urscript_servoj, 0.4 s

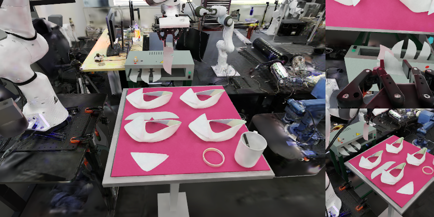R joints -13 22 40 -100 0 123 -70, 598 295 295, 0 25 -97, -100 -6 -1, 42. Camera 531 -680 632, 2 78 -63, 100 -4 0
servoj([-0.2231, 0.3883, 0.6903, -1.7449, -0.0014, 2.1410, -1.2282])
rq_move(134)

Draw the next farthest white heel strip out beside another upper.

servoj([-0.1788, 0.3038, 0.6474, -1.8071, -0.0077, 2.1152, -0.8208])
rq_move(250)
